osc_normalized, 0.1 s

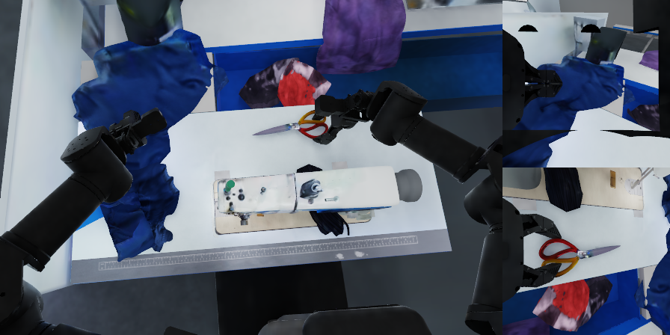R 554 -139 18, 3 34 -94, 100 -9 0, 68. L 598 434 134, 66 17 -73, -66 -34 -67, 0. Camera 240 121 948, 21 -3 -98, -8 -100 1

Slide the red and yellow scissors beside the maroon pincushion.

[-0.002, -0.036, -0.001, -0.003, 0.000, -0.006, 0.26, 0.000, 0.000, 0.000, 0.000, 0.000, 0.000, 1.00]
